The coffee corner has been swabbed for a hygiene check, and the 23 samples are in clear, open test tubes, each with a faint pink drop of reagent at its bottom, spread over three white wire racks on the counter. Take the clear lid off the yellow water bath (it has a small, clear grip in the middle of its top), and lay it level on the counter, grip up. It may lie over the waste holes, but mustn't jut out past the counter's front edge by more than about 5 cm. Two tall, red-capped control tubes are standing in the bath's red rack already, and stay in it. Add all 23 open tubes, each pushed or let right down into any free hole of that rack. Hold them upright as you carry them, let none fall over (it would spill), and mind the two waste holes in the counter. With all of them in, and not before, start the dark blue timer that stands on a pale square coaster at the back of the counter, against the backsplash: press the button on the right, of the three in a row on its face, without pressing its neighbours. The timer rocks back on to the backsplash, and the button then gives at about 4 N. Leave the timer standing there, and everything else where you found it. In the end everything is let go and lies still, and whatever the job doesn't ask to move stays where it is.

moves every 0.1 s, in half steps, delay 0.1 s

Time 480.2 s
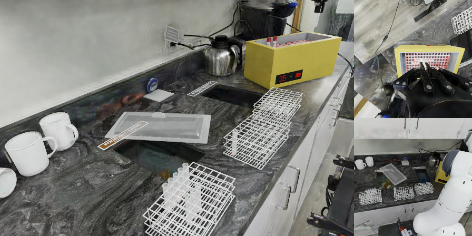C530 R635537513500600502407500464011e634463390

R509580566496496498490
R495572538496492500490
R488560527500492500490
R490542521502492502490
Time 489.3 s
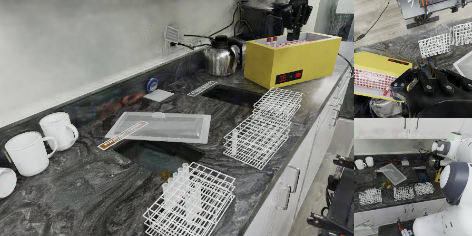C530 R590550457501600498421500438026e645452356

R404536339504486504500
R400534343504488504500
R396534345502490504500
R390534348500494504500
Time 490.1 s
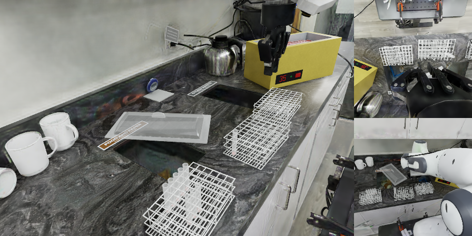C530 R558560408502600502434503425026e650452344

R372536367496504504500
R379546387494504502500
R384552402494504502500
R407562435492506501500
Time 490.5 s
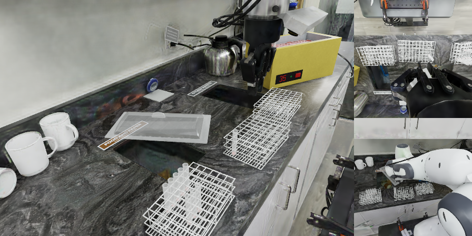C530 R543564388501600503437503423026e645452344

R427574459492508501500
R448572480492510501500
R463566493492510501500
R470552496494510500500
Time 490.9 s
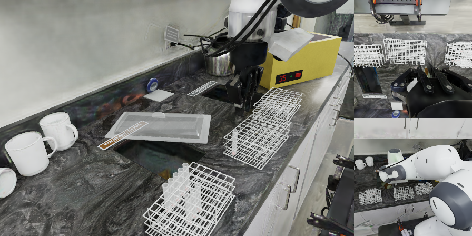C530 R535573381500600502438502422026e637452348

R476542498496508500500
R478532498496508500500
R480528497498508500500
R482524499498508502500
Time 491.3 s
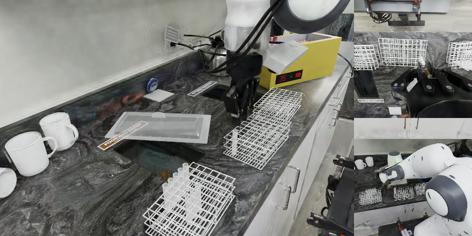C530 R534579381501600501437501422026e632452350

R482520499498508502500
R484518499498508500500
R486514499498508500500
R486512499498508500500
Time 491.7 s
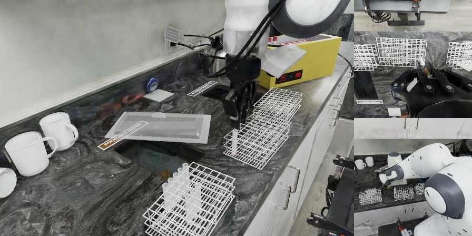C530 R534580381501600501437501422026e631452351

R486510501498508502500
R486510501498508502500
R488510499498508500500
R490508499
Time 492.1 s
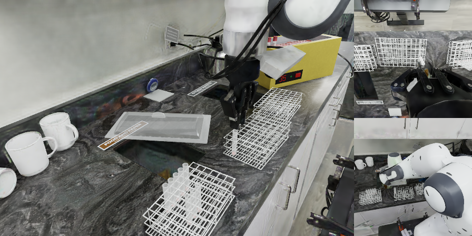C530 R533581381500600501436501423026e630452352

R492502501
R492498503
R496496502
hold
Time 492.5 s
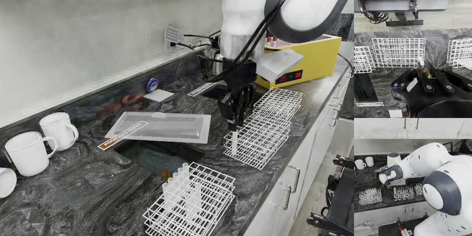C530 R532582381500600500434500425026e629453352

hold
hold
hold
R502508500
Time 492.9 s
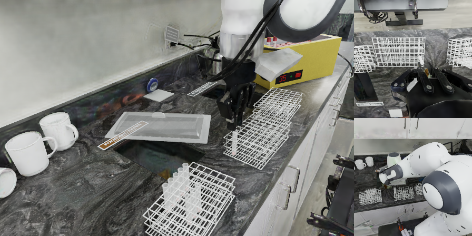C530 R532582381500600500434500425026e629453353

R502518502
R502528502
R502534502
R500538502
R500538502
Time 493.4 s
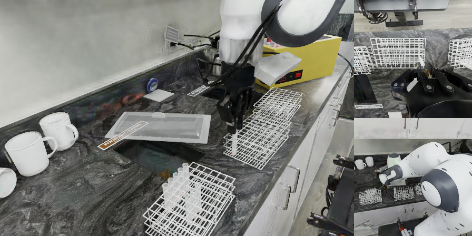C530 R532585381501600499434500425026e627453354

R502532504
R502526504
R504518504
R504510504
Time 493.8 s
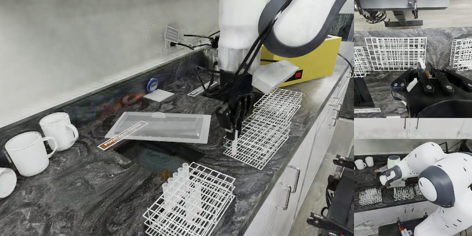C530 R531589381501600498434500425026e624454355

R504506504
R504504504
R506504504
R506504504
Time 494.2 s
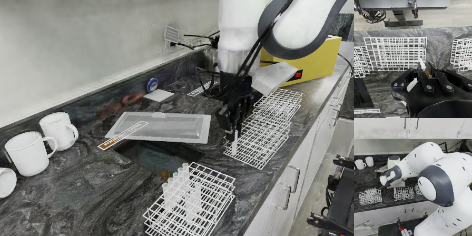C530 R531589381501600498434500425026e623454356

R506504504
R506502502
R504500502
R504498502
